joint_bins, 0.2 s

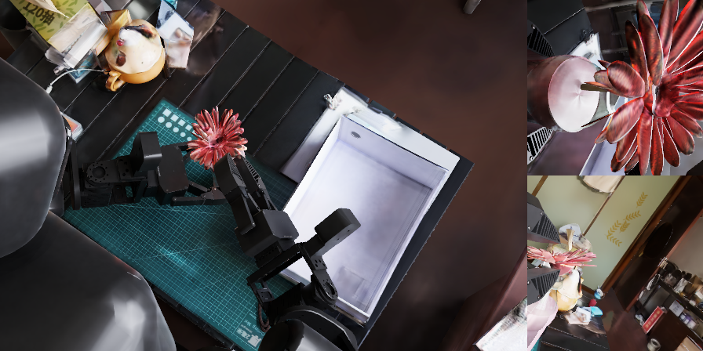R joints 19 -18 13 -103 -51 26 41, 331 -14 236, 49 87 -2, 48 -29 -83, 28. L joints -2 28 -53 -74 18 -21 3, 371 10 103, 71 -64 -30, -67 -74 0, 62. Camera 61 -255 1139, 29 20 -94, 56 -83 0

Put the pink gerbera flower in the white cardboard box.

127 126 129 128 126 126 127 70 128 128 128 128 128 128 128 56
